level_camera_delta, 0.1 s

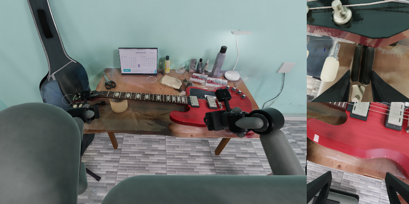R 248 493 380, -12 77 63, 98 0 19, 72. L -325 627 530, -12 71 69, 98 -1 18, 28. Base. Camera 642, 0 72 69, 100 0 0

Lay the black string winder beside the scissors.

R500500500500500500499 L502498496501501500494
